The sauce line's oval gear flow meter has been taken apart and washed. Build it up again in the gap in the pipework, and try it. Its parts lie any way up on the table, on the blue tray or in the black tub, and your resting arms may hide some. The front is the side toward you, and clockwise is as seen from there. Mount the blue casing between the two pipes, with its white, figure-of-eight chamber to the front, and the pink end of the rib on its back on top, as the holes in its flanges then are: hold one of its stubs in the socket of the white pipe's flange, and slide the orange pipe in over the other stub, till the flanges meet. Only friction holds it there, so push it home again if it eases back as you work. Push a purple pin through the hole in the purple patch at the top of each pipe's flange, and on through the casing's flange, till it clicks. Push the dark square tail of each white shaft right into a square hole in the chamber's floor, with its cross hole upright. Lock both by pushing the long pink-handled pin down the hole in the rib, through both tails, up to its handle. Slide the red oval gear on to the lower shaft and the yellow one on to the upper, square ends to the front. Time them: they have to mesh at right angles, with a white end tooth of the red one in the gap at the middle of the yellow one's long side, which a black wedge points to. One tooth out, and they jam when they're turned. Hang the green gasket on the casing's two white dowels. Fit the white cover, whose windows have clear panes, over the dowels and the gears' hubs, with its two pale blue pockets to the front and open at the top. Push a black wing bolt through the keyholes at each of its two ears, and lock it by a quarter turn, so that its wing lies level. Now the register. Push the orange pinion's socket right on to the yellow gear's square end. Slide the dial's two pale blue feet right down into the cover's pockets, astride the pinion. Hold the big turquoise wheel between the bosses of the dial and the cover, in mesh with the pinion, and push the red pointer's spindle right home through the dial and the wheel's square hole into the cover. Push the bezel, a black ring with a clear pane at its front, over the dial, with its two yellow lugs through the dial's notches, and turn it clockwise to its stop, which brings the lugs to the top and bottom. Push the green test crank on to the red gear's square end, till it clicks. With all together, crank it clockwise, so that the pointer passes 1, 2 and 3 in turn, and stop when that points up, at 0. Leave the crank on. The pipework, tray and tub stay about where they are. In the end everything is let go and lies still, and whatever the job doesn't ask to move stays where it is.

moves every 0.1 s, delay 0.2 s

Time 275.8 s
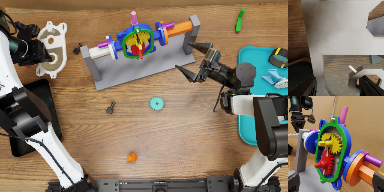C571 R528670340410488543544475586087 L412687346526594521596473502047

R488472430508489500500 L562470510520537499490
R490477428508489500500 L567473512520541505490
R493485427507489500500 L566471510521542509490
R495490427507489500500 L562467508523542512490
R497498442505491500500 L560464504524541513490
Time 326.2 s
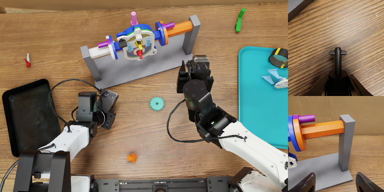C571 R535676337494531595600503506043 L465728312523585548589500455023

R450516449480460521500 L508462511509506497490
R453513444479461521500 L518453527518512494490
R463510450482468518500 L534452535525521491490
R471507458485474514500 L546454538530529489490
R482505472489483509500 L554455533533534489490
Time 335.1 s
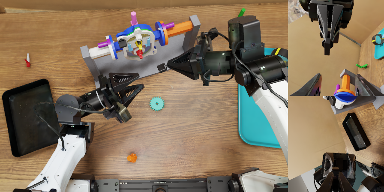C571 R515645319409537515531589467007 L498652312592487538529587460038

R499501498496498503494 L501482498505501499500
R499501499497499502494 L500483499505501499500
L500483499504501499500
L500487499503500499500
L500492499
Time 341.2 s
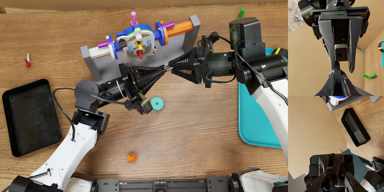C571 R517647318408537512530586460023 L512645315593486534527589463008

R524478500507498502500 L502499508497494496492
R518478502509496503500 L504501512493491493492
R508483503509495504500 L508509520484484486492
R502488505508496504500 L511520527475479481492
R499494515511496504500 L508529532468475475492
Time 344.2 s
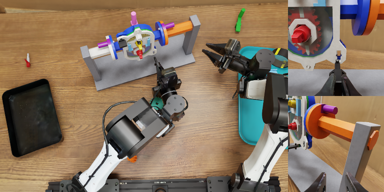C571 R552690359413498549549483586023 L510699346469498595595501531008

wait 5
L500499502
L500499503
L500497506502500500492
L501497507503501499492
L501498506
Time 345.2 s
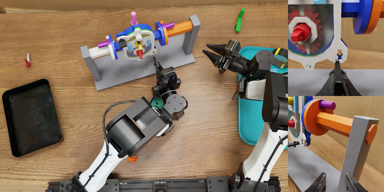C571 R552691359414499550550484585023 L510700347468498595595500532008

L502498505
L503496504
L503496503
L502498502
L502498501
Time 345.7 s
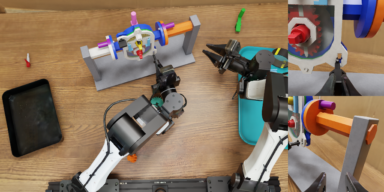C571 R552691359414499550550484585023 L510699349468496595595497532008

L502498501
L502498501
L501498501
hold
hold
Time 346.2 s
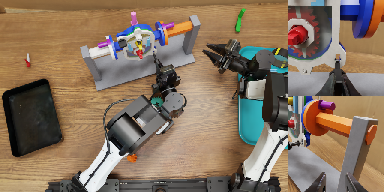C571 R552691359414498550550484585023 L510699349469496595595499531008

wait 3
L499499501
L499498502
L499498503501500499492
L499499503
L500499503
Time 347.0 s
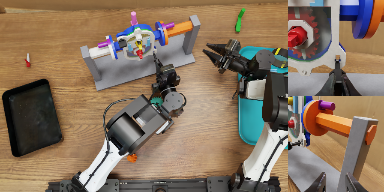C571 R552691359414498550550484585023 L510699350469496595595499531008

L499500502500501499492
L499501502
L499501502500502500492
L499501502
L499501502
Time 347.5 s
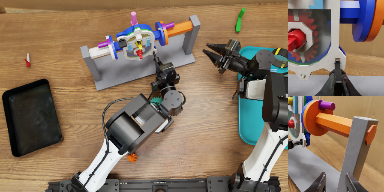C571 R552691359414498550550484585023 L510698351469496595595499531008

L498501502
L498501503
L498501503
L499501502
L499501502
L499501502
L499501502
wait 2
L500500498
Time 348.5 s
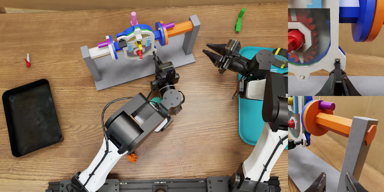C571 R552691359414498550550484585023 L509699352471496595596500529008

L500500497
L500500498
L500501498
L500500498
L500500498
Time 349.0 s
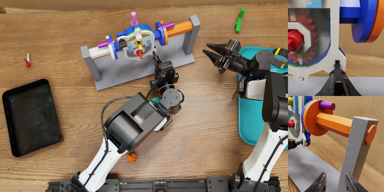C571 R552691359414498550550484585023 L509699352471495596596499529008

L499500499
L498500501501499501492
L496500505501498502492
L495499508501498503492
L495499512500498503492
L494498515501498502492
L494498514
L493498514
L492497514501497501492
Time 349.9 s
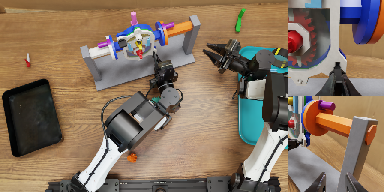C571 R552691359414498550550484585023 L509699354471495596596499529008

L492497514500497501492
L492497512500497501492
L491497511501497501492
L493497508501497500492
L493497507501497500492
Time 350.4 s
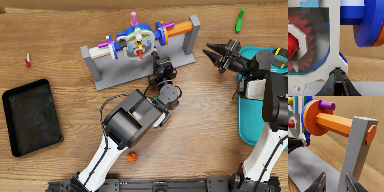C571 R552691359414498550550484585023 L508699357471494596596500529008

L493497507501496500492
L493497507501496500492
L493497507501496500492
L493497507501497500492
L494497506501497501492
L494497506
L494497506
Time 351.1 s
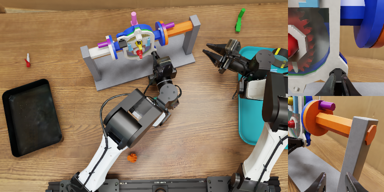C571 R552691359414498550550484585023 L508699357471494596596500529008

L494497506
L494497506
L494497506
L494497506
L494497506
L494497506
L494497506
L496497505499497505492
L498498503497497510492
L499498502493497521492
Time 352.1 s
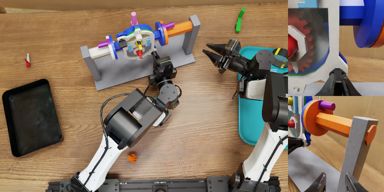C571 R552691359414498550550484585023 L508699357471494595596501529008

L500499502490496531492
L500499502488496538492
L500499502486496543492
L501499502485496545492
L500499502485496547492
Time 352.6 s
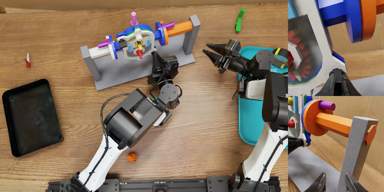C571 R552691359414498550550484585023 L508699357471494595590531529008

L500499502485496547492
L500499502485496548492
L500500502485496548492
L499500502485496547492
L499500502485496546492
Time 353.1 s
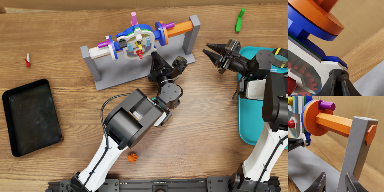C571 R552691359414498550550484585023 L508699357471495596558579522008

L499499502485496545492
L499499502488496538492
L499499501490497530492
L498498501494497519492
L498498501497498511492
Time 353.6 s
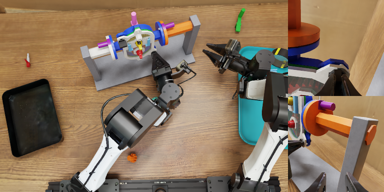C571 R552691359414498550550484585023 L509700358471496596509599507008

L498498501498498506492
L498498501499498503492
L498498501
L498498501
L499498501
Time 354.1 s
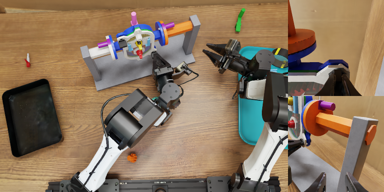C571 R552691359414498550550484585023 L509700358471496596496600503008

L498498501
L498498501
L499498501
L499498501
L499498501
L499498501
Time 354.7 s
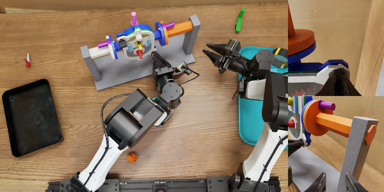C571 R552691359414498550550484585024 L509700358470496595495600502008

L499498501
R504501507495504502500 L499499501500500500523
R508501514490507504500 L500500500500500500523
R519502529479516508512 L501501500500500500516
R529500540472523510512 L503503497
R537497544470529511506 L504504494
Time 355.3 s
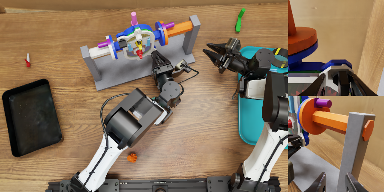C571 R553693361415501553552492585026 L508699358469496595496600503029

R541490544472532510500 L505504491
R544486539473534509500 L508505483
R546487534473535509500 L510505475
R549489526473536507500 L514508464498503502500
R550491519473537506500 L519511454496504504500
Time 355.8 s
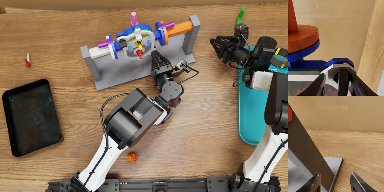C571 R565701375435524572575538554035 L507698358467495594498600505030

R552489509474538504500 L525503457494510505500
R553487503475539502500 L525492464493514505500
R554484492476540500500 L519479479490521504518
R554481485476540498500 L517472489487527501518
R554477474477541495500 L514479485482532495508
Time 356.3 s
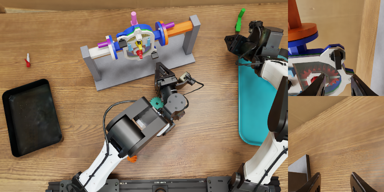C571 R582707377466559573582556492035 L511699347470500595490599496034

R555473467478541491500 L510488479477533491500
R555469457479541488500 L503505463471531486500
R556467452479541485500 L501516451467530483500
R558470452482542483500 L496526437463525480500
R560475455485544480500 L494532428461521480500
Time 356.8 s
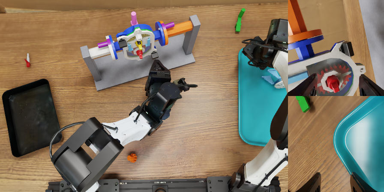C571 R599707360500589546567534434035 L507692341496532595481593468047

R560479455488544477500 L492535420460516479500
R560482454489544475500 L490536417460512479500
R551485461491537477500 L487534415460507479500
R542488470493530480500 L485532414459504479500
R527491482497518485500 L486529412458500479500
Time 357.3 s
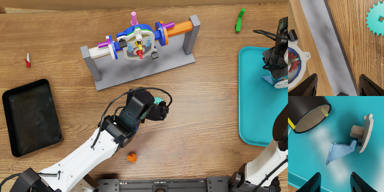C571 R618702341535593511527502404035 L495699315517571568487570430047

R517493491499510489500 L489526410458498479500
R510494495499505493500 L493521409459496479500
R507495496499503495500 L496516409459494479500
R506496496499502496500 L501512424466494482500
R505496496498502496500 L506510440472496484500
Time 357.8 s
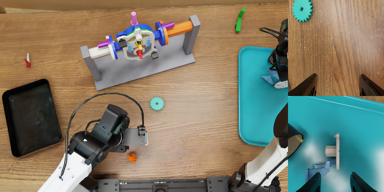C571 R625700336547588500509496400035 L483705284529591529503529404047

R504497497498501497500 L509511459480498488500
R503497499 L509512471485500492500
L507512477488501494500
L505512479490502496500
L504512479490502497500
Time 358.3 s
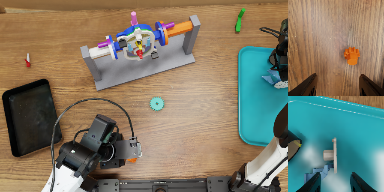C571 R627699335550587499507495400035 L482704271539591513512509401047

L504513479490503497500
L504510484493502497500
L504505490496502498500
L503502495
L502500497
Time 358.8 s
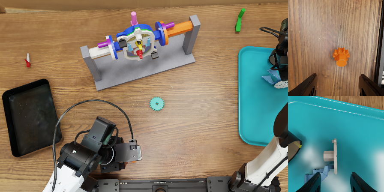C571 R627699335550586499507495400035 L483707267541591506512501401047

hold
hold
hold
hold
L499507500
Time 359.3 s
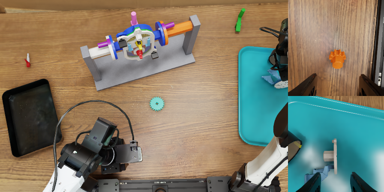C571 R627699335550586499507495400035 L483707266543590504511500401047

L498512500500500503500
L500521501500500504500
L500523503501499504500
L498525502500498505500
L498521503500497505500
L500517504501498504500
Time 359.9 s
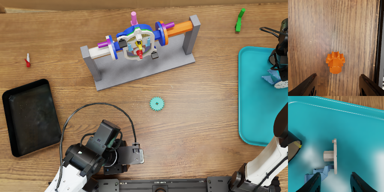C571 R627699335550586499507495400035 L484714265542591504510499400047

L500514504501498503500
L499512504501498503500
L499511504501498503500
L499508504501498503500
L500508504501498502500
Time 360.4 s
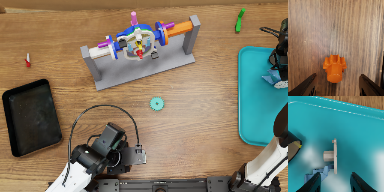C571 R627699335550586499507495400035 L485719265540592503511499401047

L501509504
L500508504
L498506503501499503500
L498503504502499502500
L498502505502499502500
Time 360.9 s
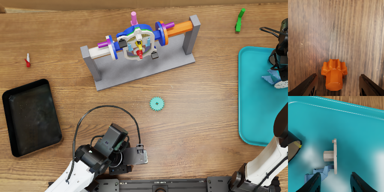C571 R627699335550586499507495400035 L486722265540592503511498401047

L498502505
L498501505
L498501504
L499500503
hold
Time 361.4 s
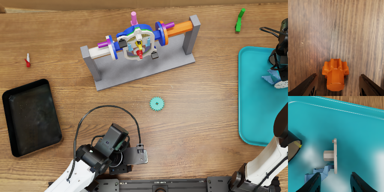C571 R627699335550587499507495400035 L486723266539592504512499401047

hold
hold
hold
L501499500500500500460
L501499501500500500460
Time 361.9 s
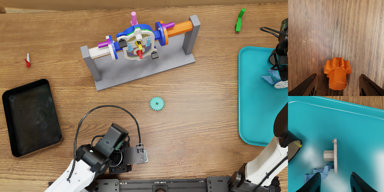C571 R627699335550587499507495400035 L486723266538593505512500401047

L501499501500500500483
L501499501500500499491
L501499501500500499491
L501499501500500500492
hold
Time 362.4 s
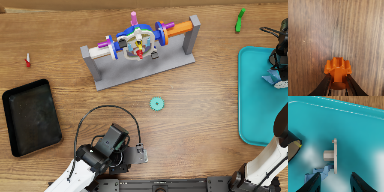C571 R627699335550587499507495400035 L486723266537593505512500401017

hold
L500496501
L500492501
L498481502
L498471505502499499490
L501465522508494500490
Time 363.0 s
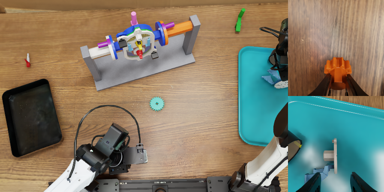C571 R627699335550587499507495400035 L485723265536593502512498401017

L503464537513488502490
L503469556518478506490
L501475569521469508490
L502476575523462507490
L501473575524458505490
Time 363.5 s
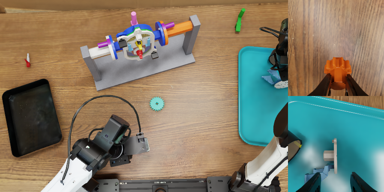C571 R627699335550587499507495400035 L487711278534592519525511404017

L502467572526457500490
L502463571528456497490
L501461564528456493490
L502459559528457490490
L502457552529458486490
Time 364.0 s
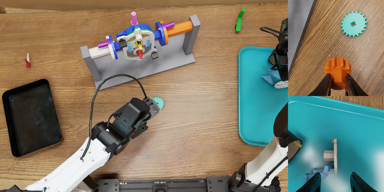C571 R627699335550587499507495400035 L493702306515580558564537433017

L503456547530460483490
L502456539530461481490
L501457533530462480490
L501458526530464478490
L501460521531465476490
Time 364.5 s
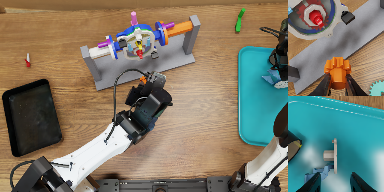C571 R627699335550587499507495400035 L499688326495553585592535484017

L496465520527470479490
L491471520523474482490
L487479517515481489490
L486485515509487494490
L488489509505492498490
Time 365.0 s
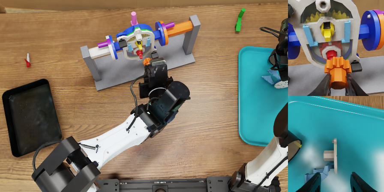C571 R627699335550587499507495400035 L503678336476527593597506523017

L490491507503494499490
L493492504503495500490
L493492504502496500490
L493493503502496500490
L493493503502496500490
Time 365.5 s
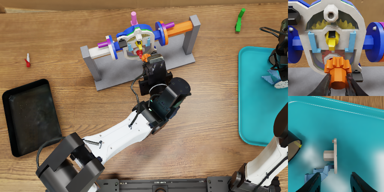C571 R627699335550587499507495400035 L501676338472524593596501529017

L494495502502497501490
L496496501
L498498501
L499500500
hold
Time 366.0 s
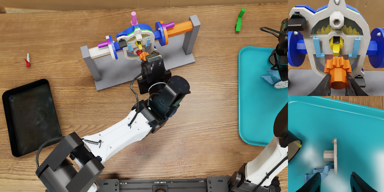C571 R627699335550587499507495400035 L500674339469522592595500532017

hold
hold
hold
L499501501499500499490
L499501503
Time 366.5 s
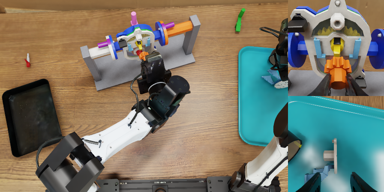C571 R627699335550587499507495400035 L500674339469522592595500532017

L498501505498501498490
L499501507498501497490
L501501506498502497490
L503501505498503496490
L504503505498503496490
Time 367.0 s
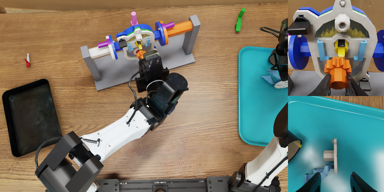C571 R627699335550587499507495400035 L498674340467523592594502533017

L504502504498503496490
L505501502499502496490
L505502501499502497490
L505502501499502497490
L504502501499502497490
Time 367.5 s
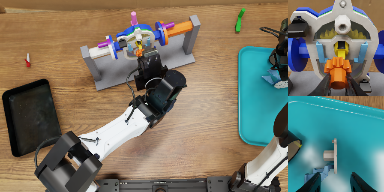C571 R627699335550587499507495400035 L497674342468524592595501533017

L504501501500502497490
L502501500
hold
hold
hold
